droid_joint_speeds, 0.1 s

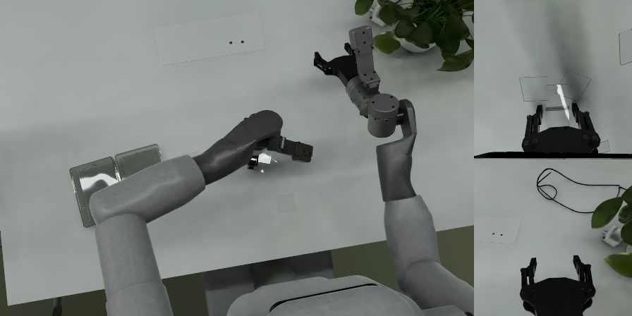R joints 8 7 -2 -86 4 40 8, 574 -217 114, 81 13 -58, 14 -99 -2, 72. L joints -62 12 100 -75 -1 48 -58, 372 11 15, 0 0 -100, -95 31 0, 57. Camera 220 83 1131, 13 -2 -99, -16 -99 0

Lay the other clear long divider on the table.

[0.00, 0.00, 0.00, 0.00, 0.00, 0.00, 0.00, 0.00, 0.00, 0.01, -0.01, 0.00, -0.01, -0.01, -0.01, 0.23]
